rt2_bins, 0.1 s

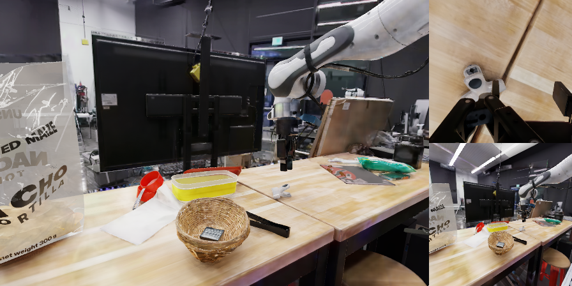R 463 -70 123, -17 9 -98, -37 92 14, 64. Camera -32 604 345, 79 -58 -18, -59 -81 4

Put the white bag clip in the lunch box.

0 133 122 124 126 123 140 69
